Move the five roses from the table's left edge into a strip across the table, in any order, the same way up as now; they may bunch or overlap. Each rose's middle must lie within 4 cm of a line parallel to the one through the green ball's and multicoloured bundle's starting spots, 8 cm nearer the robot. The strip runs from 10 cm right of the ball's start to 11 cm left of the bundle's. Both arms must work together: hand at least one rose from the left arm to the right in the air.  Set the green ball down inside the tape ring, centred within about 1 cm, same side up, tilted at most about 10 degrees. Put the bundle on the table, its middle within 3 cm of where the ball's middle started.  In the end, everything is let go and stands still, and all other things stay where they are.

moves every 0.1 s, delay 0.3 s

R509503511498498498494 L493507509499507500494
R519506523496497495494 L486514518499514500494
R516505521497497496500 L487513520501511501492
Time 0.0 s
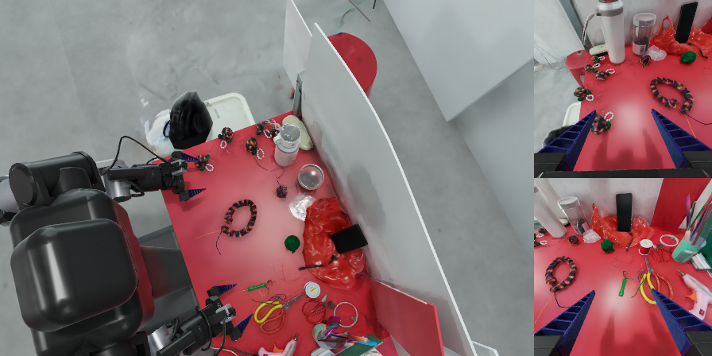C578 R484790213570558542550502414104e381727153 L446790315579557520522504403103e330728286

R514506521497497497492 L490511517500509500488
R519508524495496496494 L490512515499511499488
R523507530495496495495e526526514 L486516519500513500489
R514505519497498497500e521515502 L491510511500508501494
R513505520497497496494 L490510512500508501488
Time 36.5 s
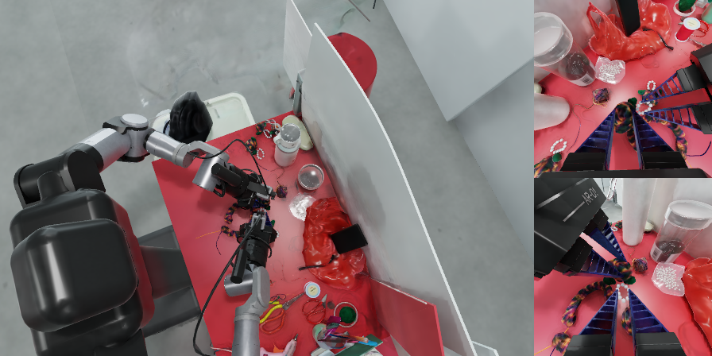C578 R498802285513557581599500483020e482724172 L501799293557579478464501407036e401741331

hold
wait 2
L493487503
L486474505
L490478504
L492484506499494500500
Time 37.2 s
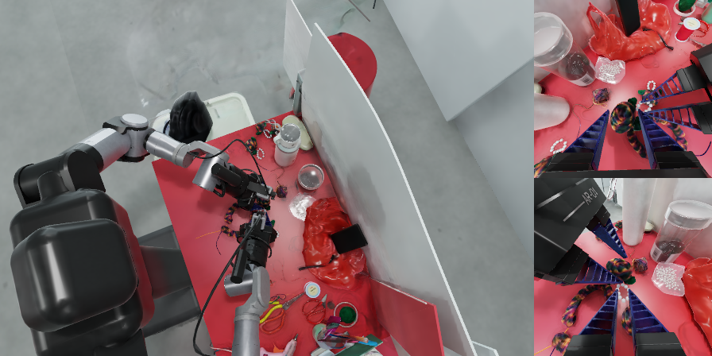C578 R498802285513557581599500483020e482724172 L500798293557579478464500407054e401741332

L489486511499487500500
R502501485500502500500 L491490515500483499500
R504503470500504500500 L492497516500483500500
R503504477500503500500 L495500508499490500500
R501503479500503500500 L498501507500492500500
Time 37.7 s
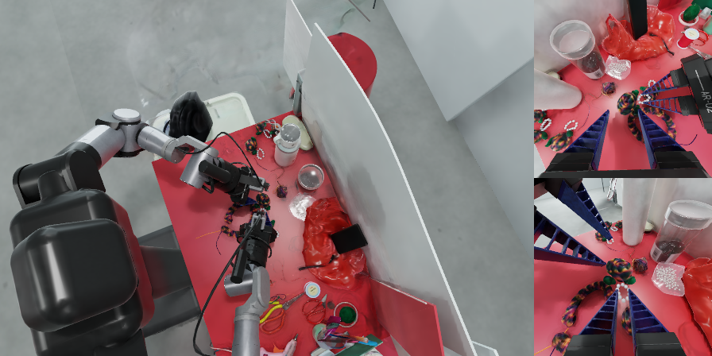C578 R498801284514557581599500483020e482724171 L495789298560579486476500403054e397740335

R503502472501504500500 L498503510500489500500
R504506463500505501500 L497504510499488500500
R504505464500505501500 L497505510499488500505
R504504465500505500500 L498505511500488500505
R504504464500505500500 L497505511500488500500
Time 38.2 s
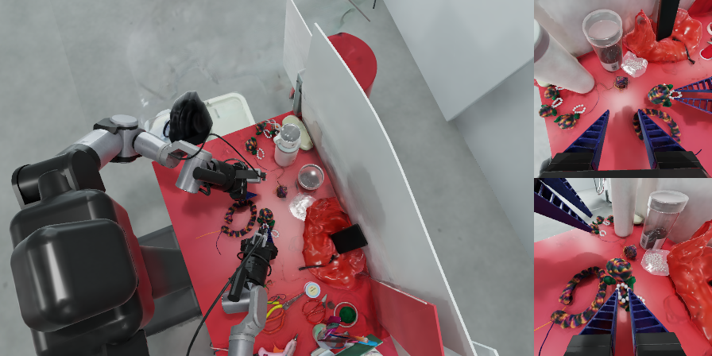C578 R501803270519557580597500477020e477725160 L493789305561579499498501400054e394743331

R502503476 L498504506499493500500
R503507477500503501500 L498504507499492500500
R504510473500504500500 L498505511500488500500
R505515466499505500500 L497506511500488500500
R503522478500503501500 L496507513499486500500
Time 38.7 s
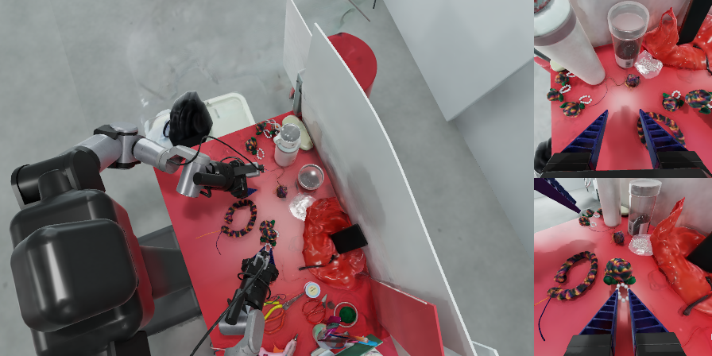C578 R503805254525557578595500470020e469724148 L492791310561579511517500401059e392746327

R503531486 L495508517499482500500
R501529494 L495509518500481501500e503510480
R499523497 L495509518500482501500
R500511500500500500518 L495509518499481500506
R499505499500500500518 L495509519500481500506
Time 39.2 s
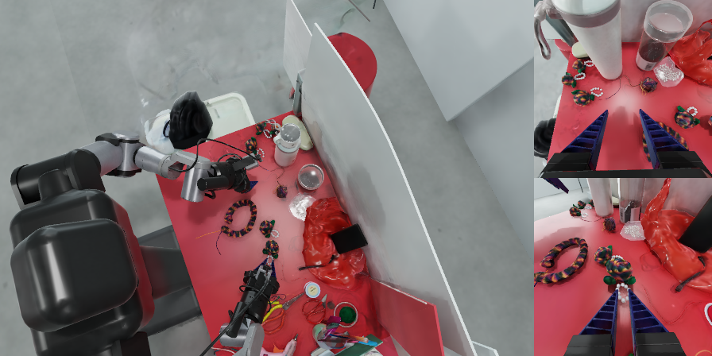C578 R505815244528557577594500466020e464727145 L490794318556579527543500409059e393749321

R500501500500500500513 L496509517500482500500
L497507517499482500500
R496488492 L497507517499482500500
R493476484 L497507517500482500500
R495481486 L498505511500489501500e511497502
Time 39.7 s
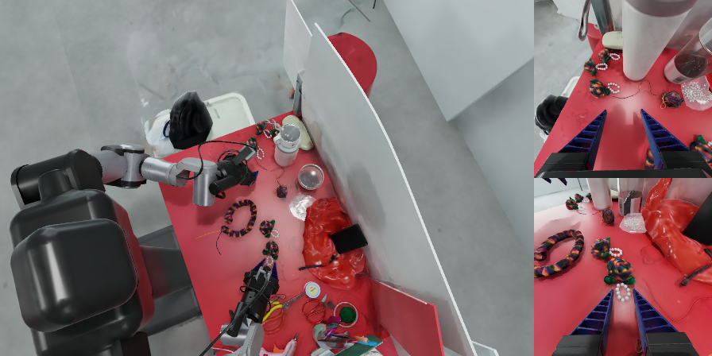C578 R504820243528557577594500465037e463729147 L488798327544579543570500429064e396752313

R497480506 L498505511500489501500e512496504
R499474517499501501500 L497505516501485500500
R500479516 L498504510500489500500
R501491521499500500508 L497506515499496500500
R504500529498501500508 L496510524
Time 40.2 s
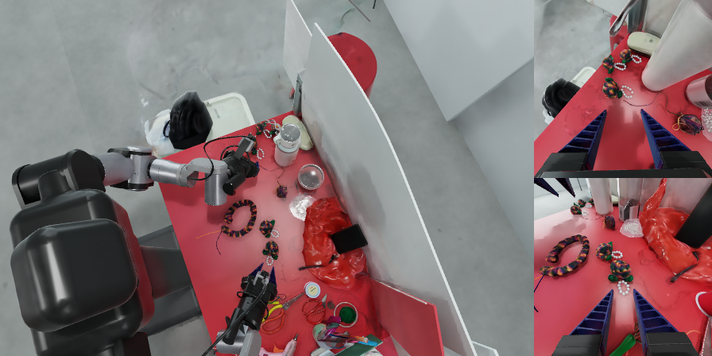C578 R503811240529558576594501465037e463724142 L486801335530579554587500450064e402751312

R505496540499500500505 L493513532500498500500e493495519
R504498523 L495508519e497495514
R505498522499500500509 L498502507
R506501528498501501509e507512522 L502500498
R506498538499500501506e509514529 L502500499
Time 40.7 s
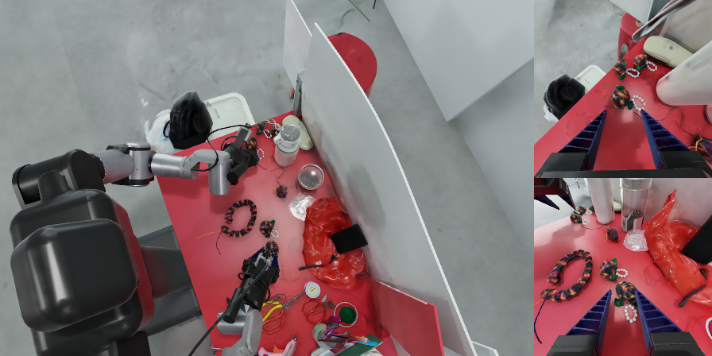C578 R504806254529560575593500464045e468726149 L484805346526579555590500457064e402750315

R505498522 L502500499
R506498521499501500508
R506501528498501500508
R506497538499500500505
R505499521
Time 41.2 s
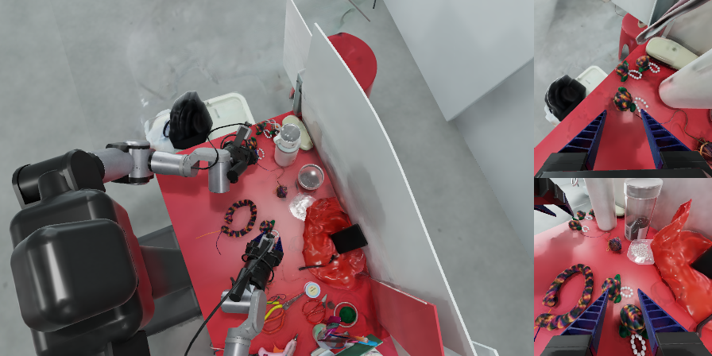C578 R507806266529562573593500463055e472730159 L484806346526579555590500457064e402750316

R505500521499501500505 Le501497506
R506502528498501501505 Le501497506
R505498535 L499499502
R506499521
R504500516
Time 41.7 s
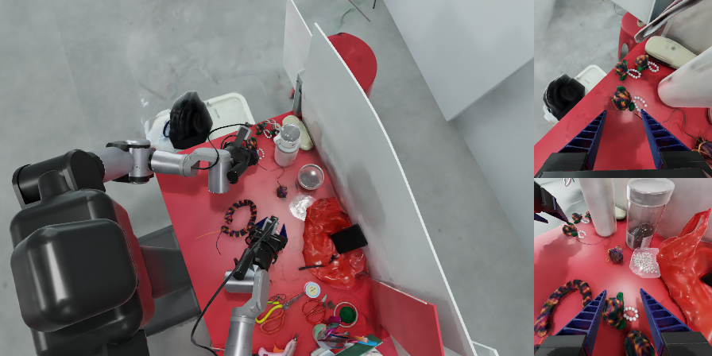C578 R509806280529564571593500462064e476732171 L484806346527579555590499457064e402749317

R504500516
R503499517
R502501513
R502501510
R502500508
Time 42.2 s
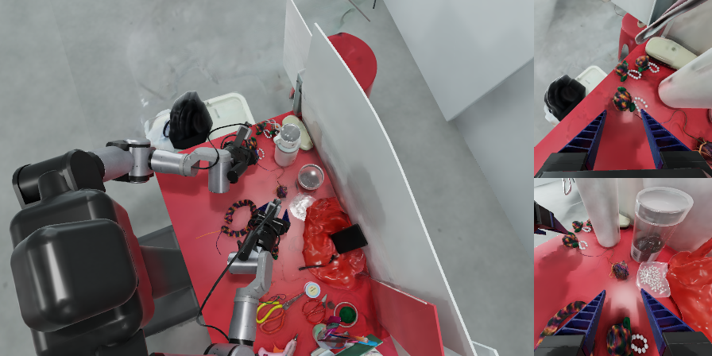C578 R511805292529564571593500462065e478732183 L484806346526579555590500457064e402749317

R501500507
R500500507
R500500506
R501499505
R501499506
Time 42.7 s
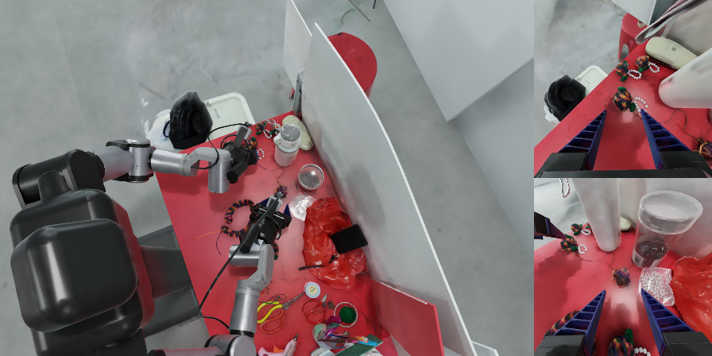C578 R512805296529564571592500462065e478732188 L484806346526579555590500457064e402749318

R500500504
R500500502
hold
hold
hold
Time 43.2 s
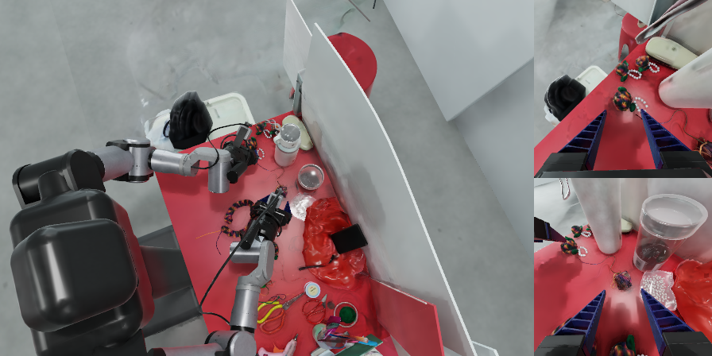C578 R513805298529564571592500462065e478732191 L484806346526579555590500457064e402749317

hold
R502511507 L502510506500495500500
R505522514 L504521512500491500500
R507527514 L505525513500493501500
R509525512 L504524513500495501500
R508520509 L503519510
R506515506 L502515507
R504509502499501500494 L502507504500500500494
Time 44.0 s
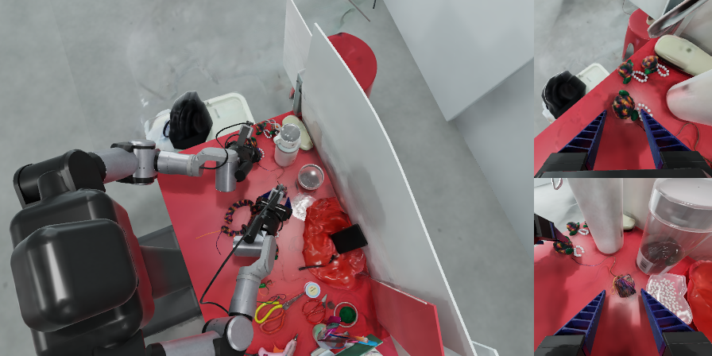C578 R514813304528564572593501463065e476733199 L485813350521579557594500466064e407749316

R502503500499501500494 L501502501500500500494e501498504
R501500500500500500488 L501500500500500500488
R500500500500500500488 L500500501501501500488
R501500500500500500488 L500500500501500500488
R501500499500500500488 L500500500500500500488
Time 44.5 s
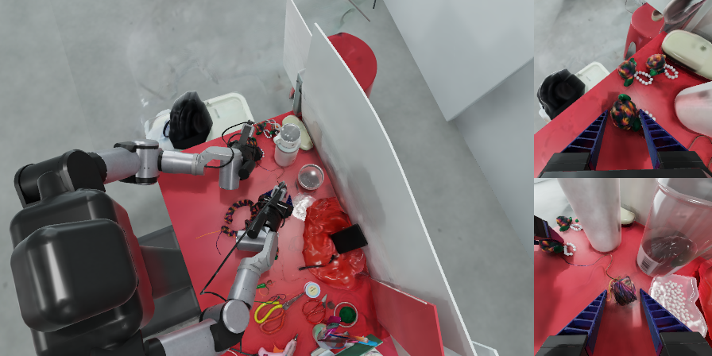C578 R516818306529564571592500462059e474733207 L486818353520579558595500467057e409748316

R500500500500500500488 L500501499499500500488
R500500500500500500488 L500500500500500500488
R500500500500500500488 L500500500501500500488
R500500500500500500488 L500500500500500500494
R500500500500500500488 L500500499500500500494
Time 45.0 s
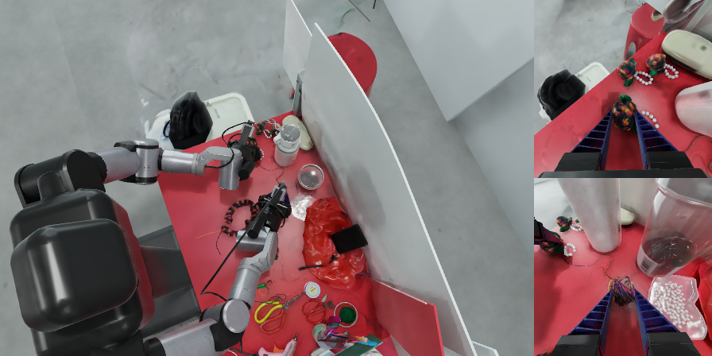C578 R516818306529564571592500462037e474733207 L486818353520579558594500467040e409748316

R500500500500500500494 L500500500500500500494
R500500500500500500494 L500500500500500500504
R497488494500500500494 L500486499
R495476488500500500504 L500472498
R492468483 L497465489
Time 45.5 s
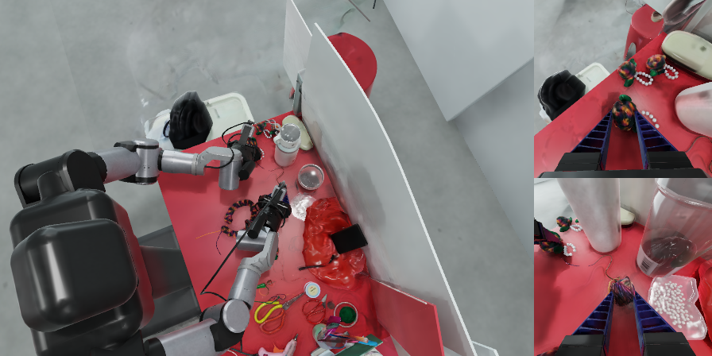C578 R516818306529564571592500462033e475733205 L486818353520579558594500467040e409748316

R488467480 L492467478
R491480487 L495481484
R496492498 L500494494
hold
hold
